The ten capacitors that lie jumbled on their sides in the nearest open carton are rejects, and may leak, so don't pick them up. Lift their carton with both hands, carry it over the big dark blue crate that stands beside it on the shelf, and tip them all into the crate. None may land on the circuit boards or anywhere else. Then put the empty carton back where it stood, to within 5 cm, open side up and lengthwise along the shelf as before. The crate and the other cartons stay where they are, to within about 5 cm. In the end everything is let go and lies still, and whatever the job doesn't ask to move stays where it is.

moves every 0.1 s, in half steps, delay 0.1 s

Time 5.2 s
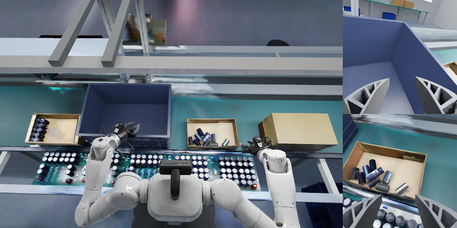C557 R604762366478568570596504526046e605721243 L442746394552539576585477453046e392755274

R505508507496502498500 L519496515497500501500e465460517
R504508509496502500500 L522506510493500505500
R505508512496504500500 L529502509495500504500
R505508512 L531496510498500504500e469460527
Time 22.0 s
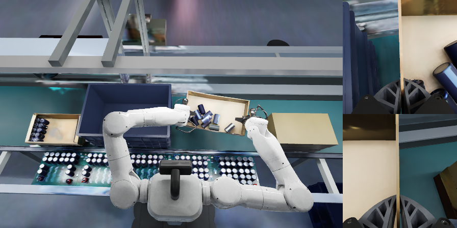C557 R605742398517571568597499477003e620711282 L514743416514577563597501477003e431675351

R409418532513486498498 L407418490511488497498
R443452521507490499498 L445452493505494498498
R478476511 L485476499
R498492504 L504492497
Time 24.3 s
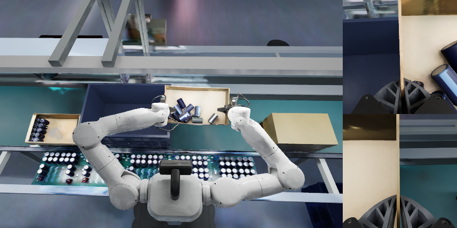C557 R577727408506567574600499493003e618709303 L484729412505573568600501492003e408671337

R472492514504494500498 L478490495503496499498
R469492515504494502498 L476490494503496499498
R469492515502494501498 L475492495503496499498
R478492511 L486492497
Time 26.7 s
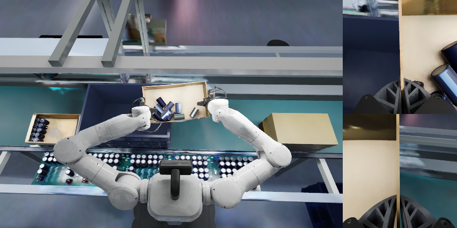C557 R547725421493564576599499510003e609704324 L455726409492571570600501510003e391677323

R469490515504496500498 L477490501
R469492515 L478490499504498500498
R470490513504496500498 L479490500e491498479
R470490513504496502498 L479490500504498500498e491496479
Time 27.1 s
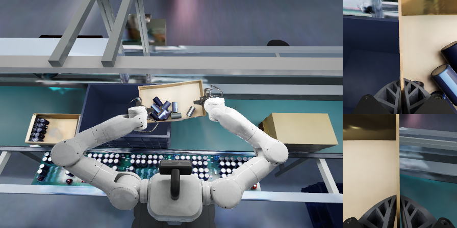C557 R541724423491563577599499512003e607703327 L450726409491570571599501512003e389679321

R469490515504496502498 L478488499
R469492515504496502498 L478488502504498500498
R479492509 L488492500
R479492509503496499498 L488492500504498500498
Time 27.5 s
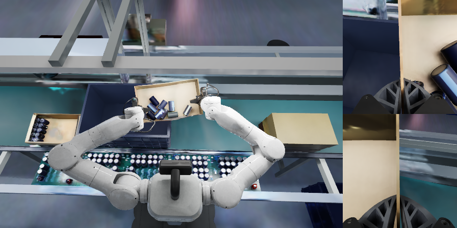C557 R536724425489562577599500515003e604703331 L445725409489569571599501514003e387680317

R473490512 L483490502
R470490513504496502498 L478490502504498500498
R470490513505496503498 L477488504
R470492513 L478490502504498500498e492500482
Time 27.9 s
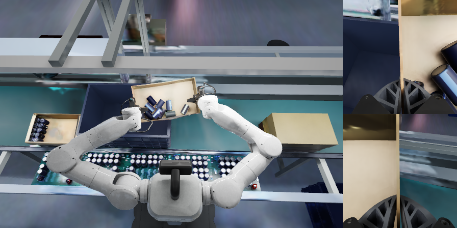C557 R532723427487561578599500517003e602702333 L441725410488568572599501516003e385682315

R469490515504496500498e482486515 L477490504e493500480
R469490515e482486515 L477486504506498501498
R470488513504498500498 L480486503507498499498
R479490509 L488490500
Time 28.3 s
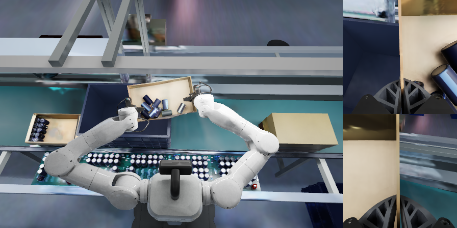C557 R526723430485560579598500519003e599701336 L435724410486567573598501518003e383683312

R481490510504498500498 L487490502
R475490512 L485490503504500500498
R472490514504496502498 L481490506e494502485
R470490513505496503498 L479490505504498500498e494502485
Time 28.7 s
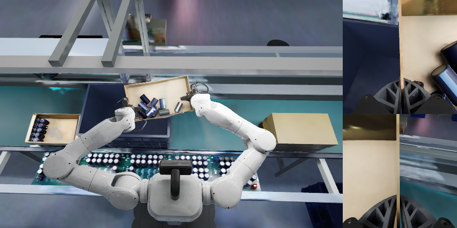C557 R522722431484559579598499520003e596700339 L431724410485566574598501519003e381685310

R470490513506498501498 L479486505506498501498
R469490515504498500498 L477488504506498501498
R469490515504496500498 L477488504
R470490513 L479488505504498500498
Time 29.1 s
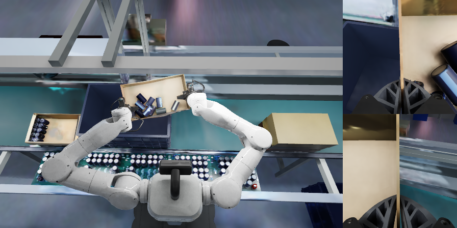C557 R516721434482557580598499522003e593700342 L426723411483564575598501521003e380687308

R479492509 L488490505
R479492509504498502498 L486490504
R474490511505498503498 L481488506506500501498
R470488513506498501498 L478488506506500501498
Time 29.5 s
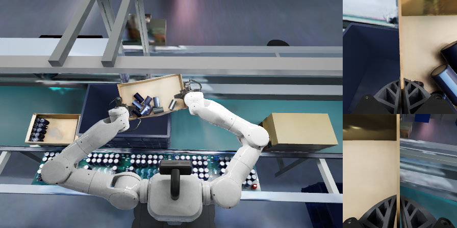C557 R512721436481556581597500523003e590700344 L422723412482563576597501523003e379690306

R470490513506498501498 L478490506506498501498
R470490513506498501498 L478490506506498501498
R470490513 L478490506
R470488513504498502498 L478488506504500500498
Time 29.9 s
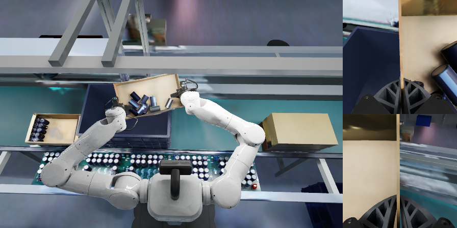C557 R506720438480554582597499524003e586700346 L417722413480561577597502524003e377693305

R470488513505496503498 L478488506507500499498
R479490509 L488490505
R479492509504500500498 L488492505504500500498e498504492
R473490512506500501498 L483488506506500501498
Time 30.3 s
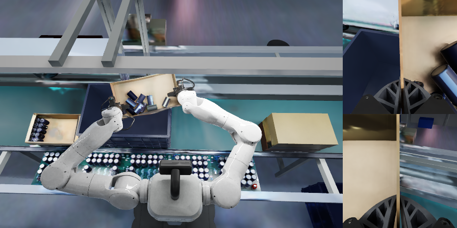C557 R502720440478552583597500526003e583700348 L413722414479559578597501525003e376696303

R468488512508498502498 L477486508506500501498
R470488513506498501498 L480486507506500501498
R470488513506498501498 L478488506506500501498
R470488513506498501498 L477488508507500499498
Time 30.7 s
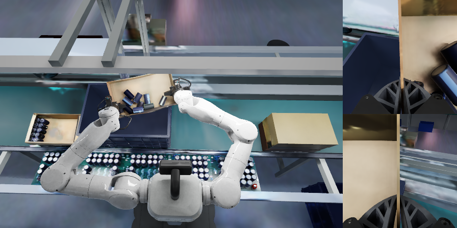C557 R496718443477548584596499527003e578700350 L407720416478556580597502526003e376699301

R471490511505498503498 L479490509507500499498
R471490511505498503498 L477488508506498501498
R479490509 L486490504
R477488508506500501498 L485488506506500501498
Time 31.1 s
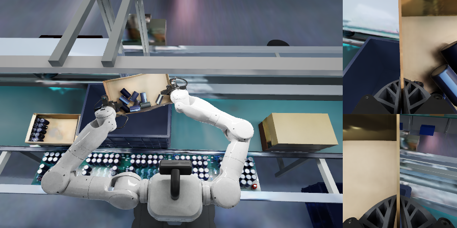C557 R491718444476546585596500527003e575700352 L403720417477554581596502527003e375702300

R474488511510500503498 L482488508508502502498
R469488510510498503498 L477488508509500500498
R469488510508498502498 L479490509509500500498
R469486510508500502498 L476488510511500501498
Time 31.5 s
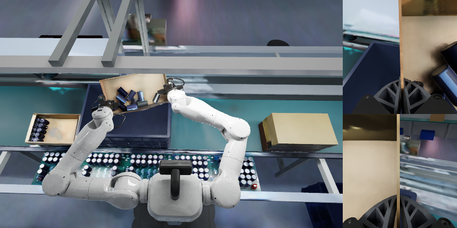C557 R487717446475542587596500528003e572700353 L398718419476550583596502527003e374706298

R469488510510500503498 L476488510510500503498
R469488510510498503498 L477490508508502502498
R469488510508498502498 L477490508508502502498
R480490507506500501498 L488492505
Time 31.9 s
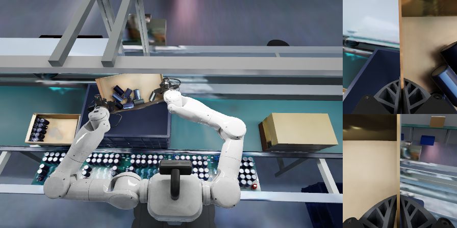C557 R480715448474537589596500528003e567701355 L392717421475544586596502527003e374711296

R481488506508500502498 L487490507507500499498
R477486508512500502498 L484488509511502501498
R473486508512500502498 L478488511512502502498
R473488508511502504498 L478490511512502502498
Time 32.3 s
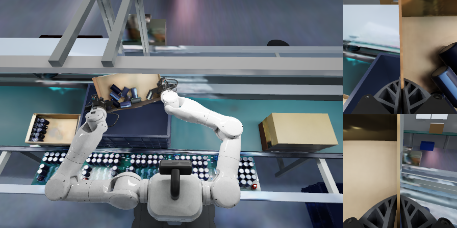C557 R477714450474531591596500528003e564701356 L388716422475540588596502527003e374714295

R473486508511502504498 L479488514512502502498
R473486508512500502498 L480488512512502502498
R477486505512500502498 L484488509511502501498
R477486504514502503498 L483488511514504503498
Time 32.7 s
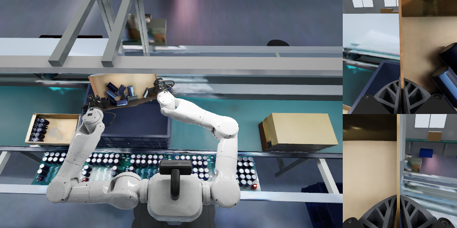C557 R472712451474524594596500527003e560702357 L383715425475532591596502526003e374718293

R478484502518504505498 L482484515518504505498
R478484502518504505498 L482486515517504502498
R478484502519504503498 L483486514517506502498
R482486499512502502498 L488488509514504503498
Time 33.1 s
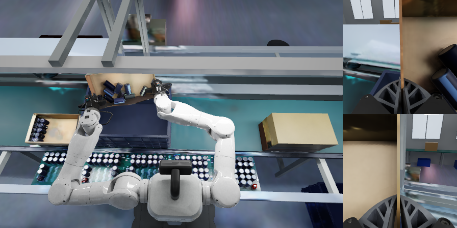C557 R468710452476511597597500524003e556704357 L378712428476520595597502524003e375722291

R486486497517504502498 L491488513516504504498
R489478496525506505498 L490480518522508505498
R483480493525506505498 L486484517525508505498
R485478490529508505498 L488482518531510506498
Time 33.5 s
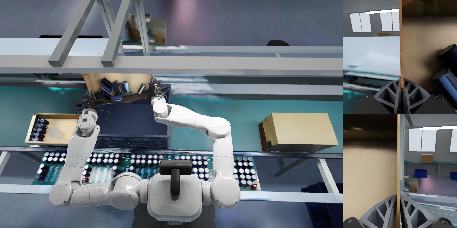C557 R466708451480499598598500520003e552706358 L375710431479508598598502521003e375724290

R488472484536508506498 L490478518535510508498
R492472482538508505498 L494476511535508508498
R493470480538506505498 L496472507537508507498
R495468477538504505498 L501468498537506507498
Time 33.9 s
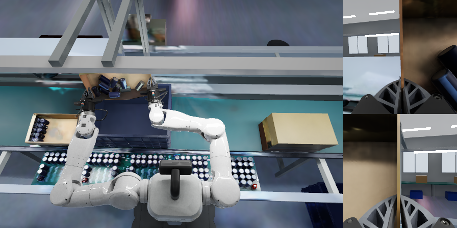C557 R464703448486474595599500514003e547709358 L373705434485482597599501515003e375724290

R497466476538502505498 L503466490536504509498
R500462475539500503498 L507462479537500507498
R501460473539498503498 L511460472537498507498
R505458471538496505498 L516456459537496507498
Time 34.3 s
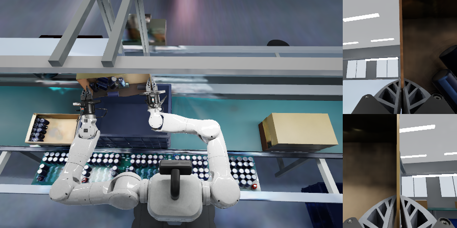C557 R465696443489448585599500513003e544711358 L373699431488456589599501514003e375722292

R507460467538492505498e503526499 L518456451536494509498
R505470475528494504498e507530499 L518468460527496506498
R507484488515496501498 L516482475516496504498e508548493
R502482488513496501498 L514480474514496503498e512558491
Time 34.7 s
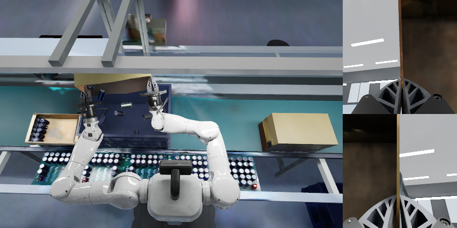C557 R466690437488430571598501517003e544715358 L375692422487437576598502519003e375722293

R503484486515494501498 L513480473515498501498
R503484486514494503498e505524498 L513480473515498501498
R502486488513496501498e505530498 L511486476512498502498
R501488489511496501498 L511488476511496501498e515544494
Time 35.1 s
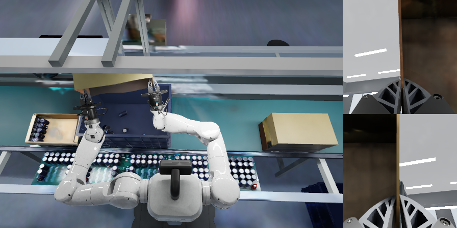C557 R468686435487423563598501521003e545717358 L376688417486429569597502522003e377731292

R502486488511496501498 L512484474512496502498e517550494
R501484487513496501498 L511482472512496502498
R501484487512496502498e502526496 L513482473512498502498
R501486487512496502498e502532496 L512486474512498502498
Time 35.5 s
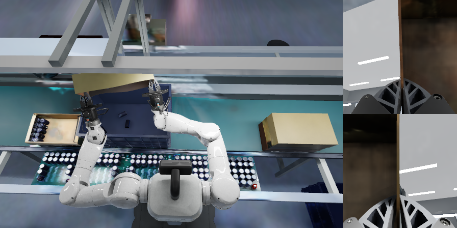C557 R468683432487418556597501524003e545720357 L378685411485423562597502526003e380738291

R503490490511496501498 L512490479510498503498e517538498
R500490491509496500498 L512488482508498502498e519538499
R499490490509496500498 L510490482508498502498
R499490490509498500498e500524496 L510490482508498502498
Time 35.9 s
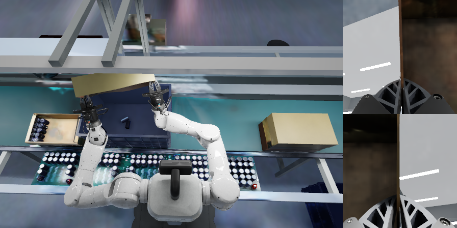C557 R469682431487415551597501526003e545723357 L379684408485420558596502528003e382743291

R499492490507498499498e500528496 L509490484508498502498
R499494493504498500498 L509492487506498501498
R499492493506498501498 L508492486506500501498e515526501
R498492492506498501498 L507492488505500503498e518528501
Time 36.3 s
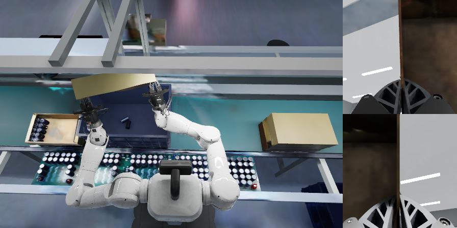C557 R470680429488412547596501528003e545727356 L380682405485417554596502529003e383746291

R498494492505498498498e497518496 L506494489506498501498
R499494493505498498498e498522495 L508494490
R498496495 L507494492504500502498
R497496494504498500498 L507494492
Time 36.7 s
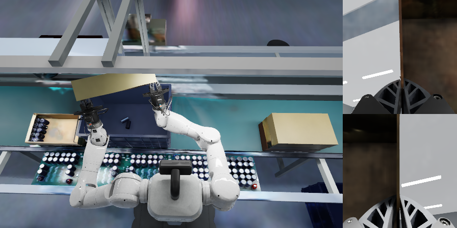C557 R470679428488411545596501529003e545729356 L381681404485416551595501530003e386750291

R497496494 L505496491504498502498e512518502
R497496494504498500498 L505496491e514522503
R497496494e496514495 L505496491504498500498
R497494494504500500498e496516495 L505496491
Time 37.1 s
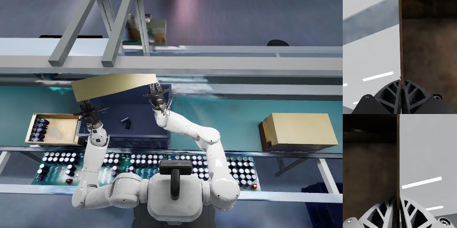C557 R470679428488410543595501530003e544729356 L381680402485415550595502531003e387751291

R497496494504500500498 L506496494504500502498
R497496494 L505494491
R497496494505498498498 L507496492504500502498
R497494494 L507496492e513518505
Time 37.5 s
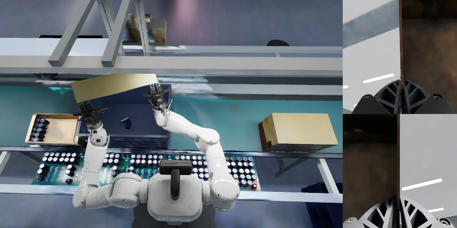C557 R471678427488410541595501530003e544731355 L381680401485414548595502532003e388752291

R497496494 L506496494504498500498e515520506
R496496495e496510498 L503496495
R496498495e495510497 L504498497
R495500497
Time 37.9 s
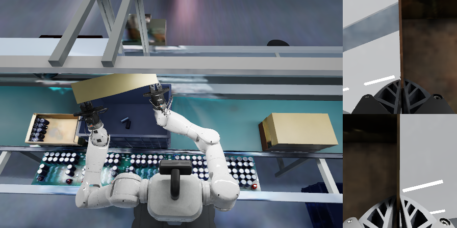C557 R471677427488409540595501530003e544732355 L382679400485413546595501533003e389755291

R495500497
R495500497
R495500497
R495500497
R495500497
R502506501493500496498 L508506507490502497498
R509514505483502493498 L515514515481504494498
R515516506479502493498 L520518518478506495498
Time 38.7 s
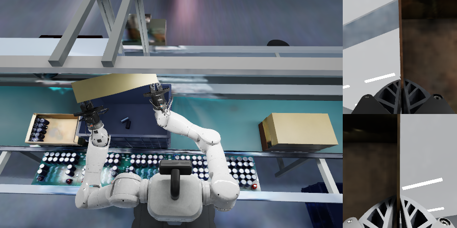C557 R471678428487411544596501530003e546733355 L382680401484415550595501532003e389754290

R511510501485500494498 L515512510486504497498
R511510501485500494498 L518510510484504496498
R514514503481502494498 L518514517478504495498
R517516502479502493498 L521516516478506495498
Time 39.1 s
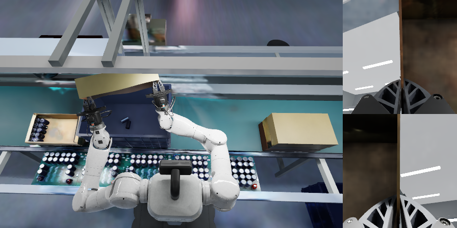C557 R475682429484420558596501527003e555733354 L385684405481425564596501530003e387752286

R511510501487502495498 L515512510486504497498
R511508501487502495498 L518510510486504497498
R513514505481502494498 L519516515478504495498
R519514503478502495498 L522516514475506495498e501498487
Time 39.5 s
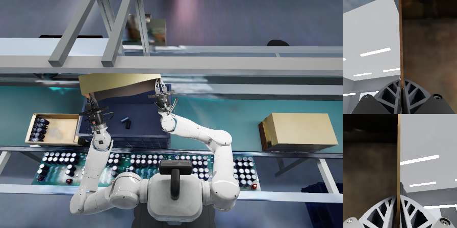C557 R477684431483428567597500525003e560733354 L387687408480434572596501528003e387750284

R512508500486500497498 L516508509486504497498e502502492
R510506499486500497498 L517510507487504495498
R514514503481502494498 L520518513480504496498
R517512502478502495498 L523514513477506496498
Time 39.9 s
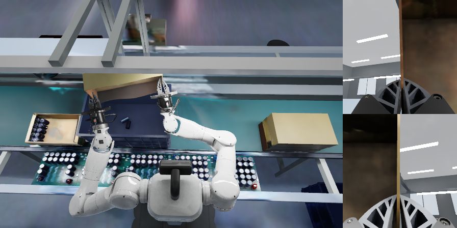C557 R481688432482440578597500523003e566733353 L390691411480447582597502525003e386750282

R511508501486502497498 L518508508486504497498
R514504499488502498498 L519506506488504498498
R519512503480502496498 L525514513480504496498
R522510501480502496498 L527512513480506496498
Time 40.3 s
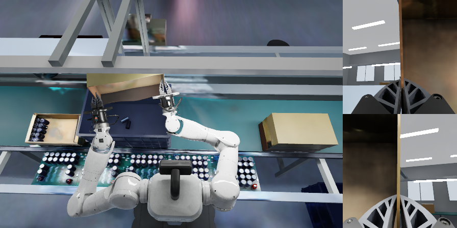C557 R483691433482450585598500521003e569733352 L393694413480458589597502523003e385748282

R516504500486502497498 L521504507486504497498
R516506500488502498498 L521506507486504497498
R521508500483502498498 L527508508483506498498
R525510500481502497498 L531510510483506498498
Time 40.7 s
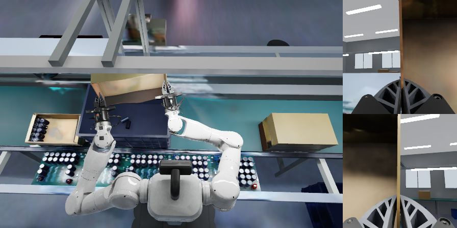C557 R487694433482463591598500519003e573732351 L396697415481471594598502521003e384745284

R523506499483502498498 L529508509483504498498
R523508499485502499498 L529508509483504498498
R525506500485502499498 L530506507485504499498e495492522
R526508498485504499498 L532510508485506499498e495490522
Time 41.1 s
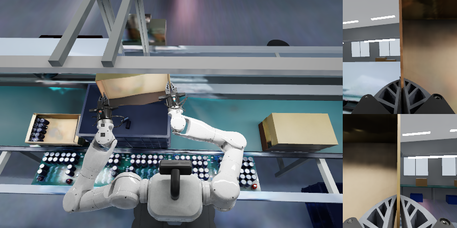C557 R493698434483477596599500517003e577731349 L401700418482486597598502518003e381742287

R526506498485504499498 L532508508486506497498
R522504501489502499498 L528506506488504498498
R523504499489502499498 L531504506489504499498
R526506498488502498498 L534508505488504498498
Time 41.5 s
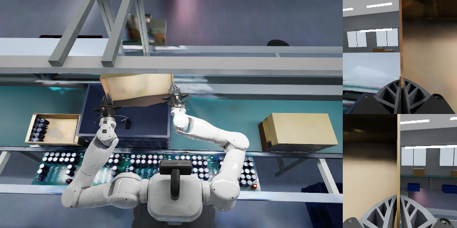C557 R497700434485486598599500515003e579730349 L405702419484495599599502516003e380739291

R528506499488502498498 L534506505487506499498
R528506499488502500498 L534504505488506500498
R528506499488502500498 L534508505488504498498
R523506499489502499498 L531508506489504499498
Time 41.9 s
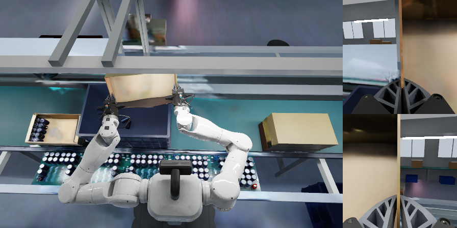C557 R502703434486496599599500514003e582729347 L410705420486505599599502514003e378733295

R523504499491502500498 L531504506491504500498
R526506498491502500498 L532506504489504499498
R527506497491502500498 L533504502488506500498
R527506497491502500498 L532506504490506501498
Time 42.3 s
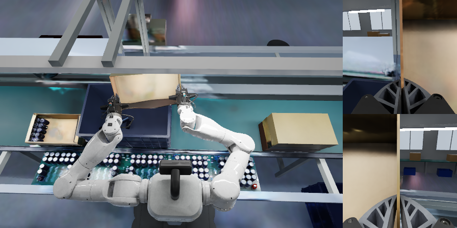C557 R508705434488504599599500512003e585728346 L415707422487513598599501513003e376724299

R526506498489502499498 L534506505491504500498
R526506498489502499498 L533500502491504500498e514540544
R529500498491502500498 L537494504492504498498e519560552
R521500500 L529496505496504495498
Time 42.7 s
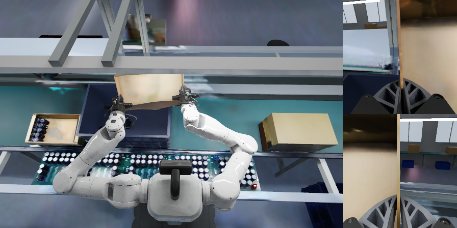C557 R513707434490512599599499510003e588728344 L420710422488521597599503511003e376722304

R521502500495502502498 L528498504497504496498
R524506497493502501498 L530504503493504496498
R529506498493502501498 L537508504492504498498
R530504498493502501498 L537506504492504498498
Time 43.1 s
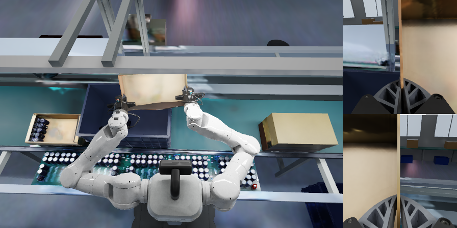C557 R517709433491517598600500509003e590727343 L425710423490525596599502510003e379728311

R530506498493502501498 L538508502492504498498
R530504498493502501498 L537506504492506498498
R530506498491502500498 L537508504492506498498
R529506498491502500498 L537508504492504498498
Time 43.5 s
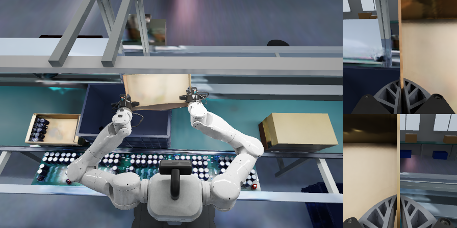C557 R523711433492523597600500508003e593726340 L431712424491531595600503508003e383731319

R519502499 L527504501495504497498
R519500499497502501498 L527502501495504497498e501482514
R526504498496502500498 L531508501494504499498e502478517
R529504498494502499498 L536506501494504499498
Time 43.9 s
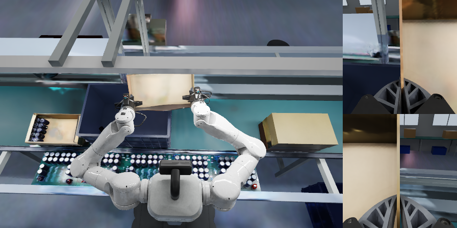C557 R528712433494528596600500507003e596725339 L435714425493535593600502507003e385731323

R529504498494502499498 L536506501494504499498
R530506498493502501498e521486482 L536506501494504499498
R531506497493502501498e521484482 L538508501492504498498e506476522
R531506497495502502498 L538508502492504498498e503468520
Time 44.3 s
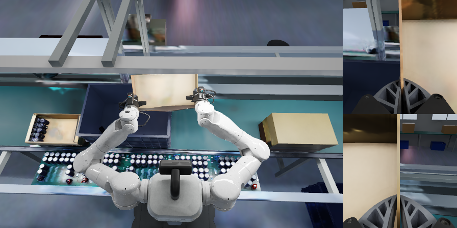C557 R534714432495533594600499505003e599724336 L441715425494540592600501506003e388730328

R529504498495500502498 L534504500493506501498
R517500498 L523502499
R519500499497502501498 L525504500496504500498
R524504497496502500498 L532508499494504499498e506476517
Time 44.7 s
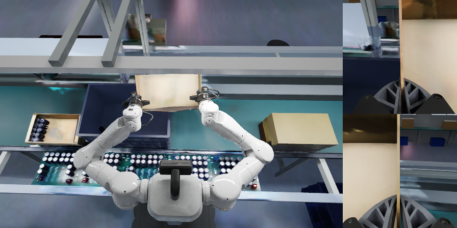C557 R538715432495536593600500505003e602723333 L445716426495543590600501505003e389726332

R531504497494502499498 L537508500494504499498e506468517
R530504496495502502498 L535504499495504502498
R530504496495502502498 L537502500496504500498
R530504496496502500498 L537506500494504499498
